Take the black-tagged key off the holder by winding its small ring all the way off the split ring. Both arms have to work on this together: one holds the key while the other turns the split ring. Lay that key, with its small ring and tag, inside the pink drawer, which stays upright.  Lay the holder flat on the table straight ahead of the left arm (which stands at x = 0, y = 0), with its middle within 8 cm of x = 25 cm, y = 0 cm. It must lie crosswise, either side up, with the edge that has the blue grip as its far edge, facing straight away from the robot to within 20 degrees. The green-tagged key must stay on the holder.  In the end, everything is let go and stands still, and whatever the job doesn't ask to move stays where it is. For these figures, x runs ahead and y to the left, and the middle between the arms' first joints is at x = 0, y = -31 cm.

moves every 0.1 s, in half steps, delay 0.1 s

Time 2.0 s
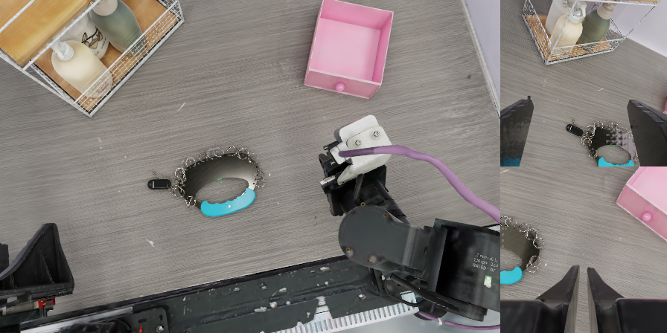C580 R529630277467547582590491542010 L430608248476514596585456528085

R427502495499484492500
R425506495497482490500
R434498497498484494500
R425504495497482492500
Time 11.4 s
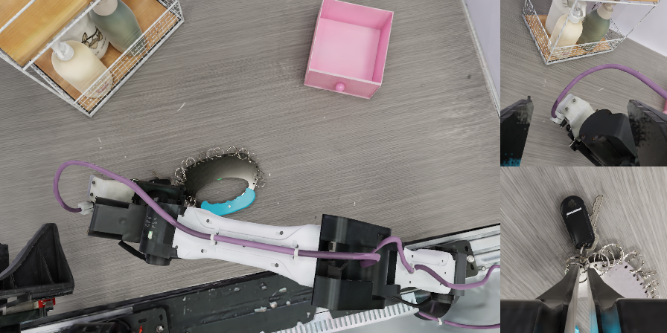C580 R462679270472585544528463589010 L430608248476515596585456528085

R493518511
R493516511
R493514511
R495510508
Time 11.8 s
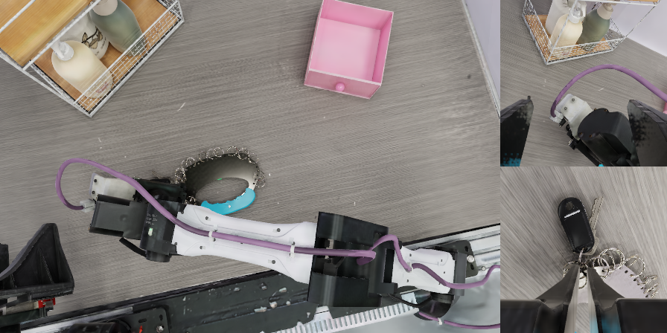C580 R462681271473586544528463589010 L430608248476515596585456528085

R494508506500500502490
R494508506500500502490
R494508504500502502495
R498510504
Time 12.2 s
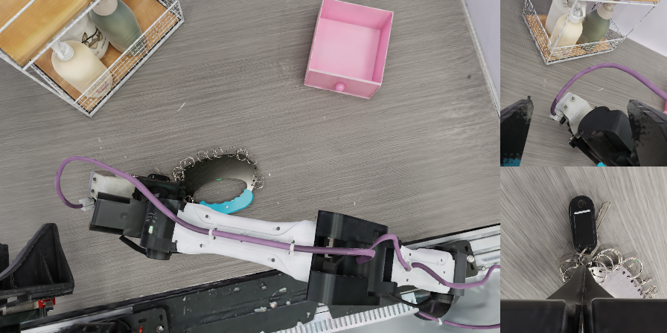C580 R461681272472585545528463588000 L430608248476515596585456528085

R498510502
R498510502
R498510502
R498510502
R500510502
R500510502
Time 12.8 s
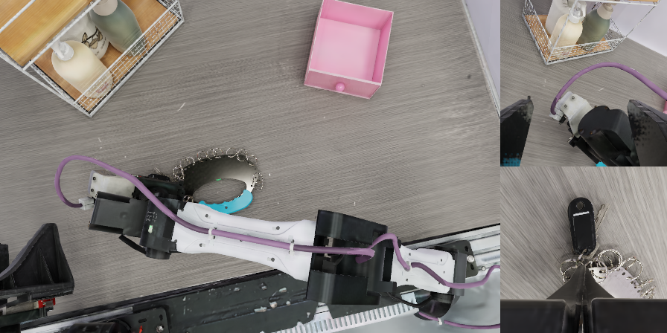C580 R461681272472585545528463588000 L430608248476515596585456528085

R502508500
R504510498
R506508498
R506506498
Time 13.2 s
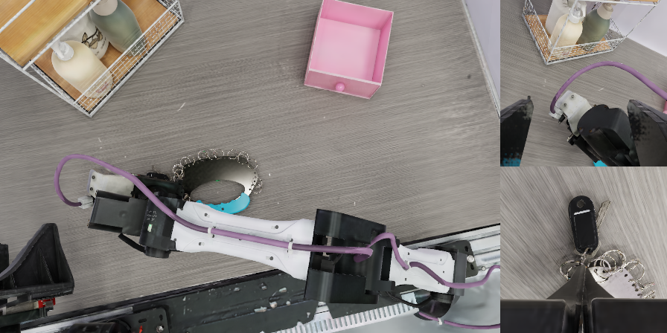C580 R460681273472585545529463588000 L430608248476515596585456528085

R504502498
R504502498
R504502498
R504502498
R504502498
R504502498
R504502498
R504500498
R504502498
R504500498
R504500498
R504502498
R504502498
R504502498
R504500500
R504500498
R504500498
R504502500
R504502498
R504502498
R506494496
R508488493
R507482491500498498514
R507476489500498498510
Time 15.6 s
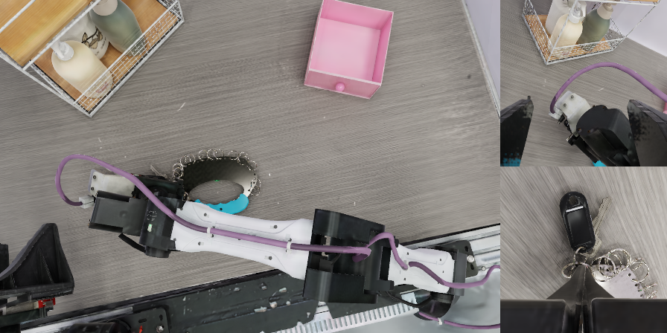C580 R460682273472585545529463588000 L430608248476515596585456528085

R507470489500498498509
R503464490
R500464494
R498462496
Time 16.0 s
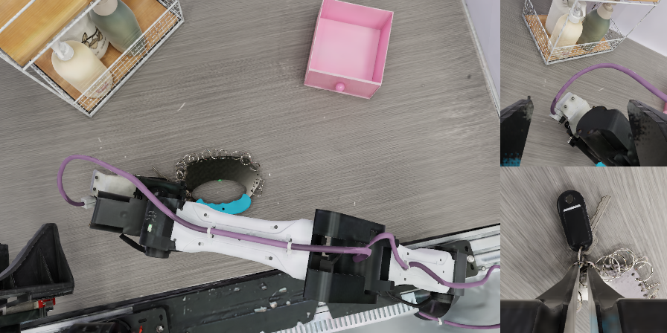C580 R462682272474586544529463588010 L430608248476515596585456528085

R494462496
R492462497
R492462497
R492462497
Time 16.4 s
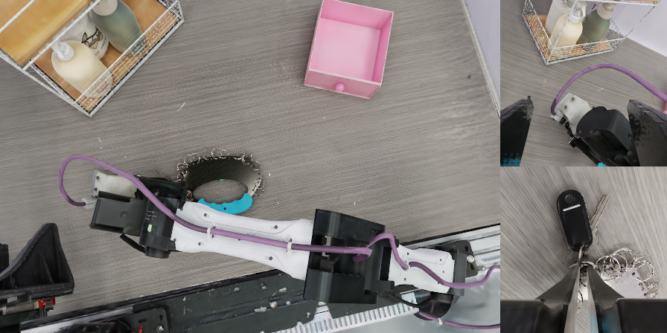C580 R463682272475586544528463588010 L430608248476515596585456528085

R490462497
R486462499503498508500
R484464501503500510500
R482466503503500510500
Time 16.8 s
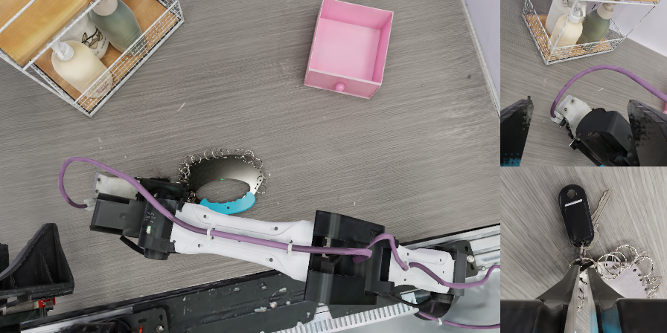C580 R464681271477587543527463589010 L430608248476515596585456528085

R482470505503500510500
R484476505503500508500
R490488503
R496500502
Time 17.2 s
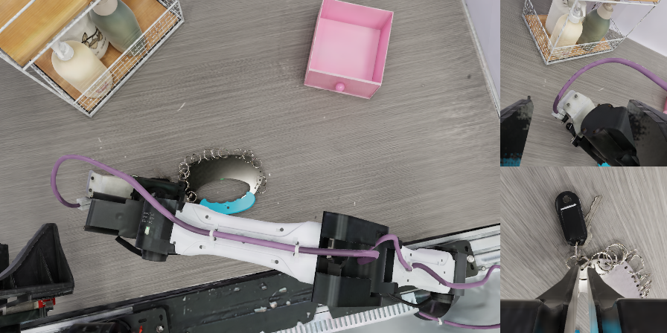C580 R462677271474586544529463589010 L430608248476515596585456528085

R498506500
R500508500
R500508500
R500506502
R500506502
R500508502
R500508502
R502508502
R502508502
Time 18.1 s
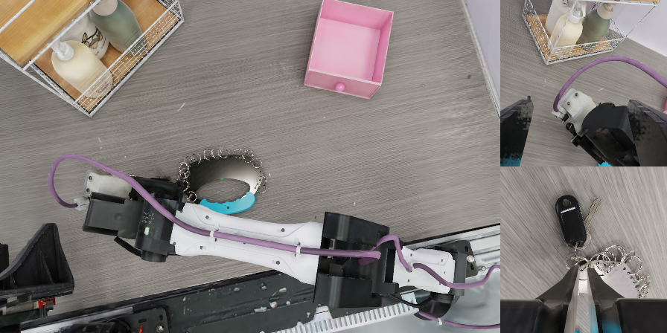C580 R461676271472585544529463588010 L430608248476515596585456528085

R504508502
R504508502
R504508502
R506512498
R508516493
R508516493
R509518491
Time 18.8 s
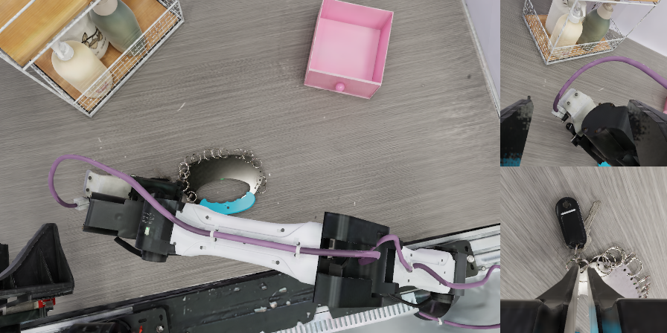C580 R461677271472585545529463588010 L430608248476515596585456528085

R506516494
R504516498
R502514500
R504512500
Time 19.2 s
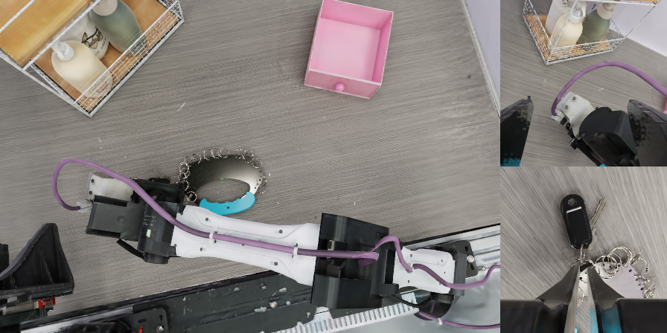C580 R461678271472585544528463588010 L430608248476515596585456528085

R506514500
R506514500
R508514499
R508512499
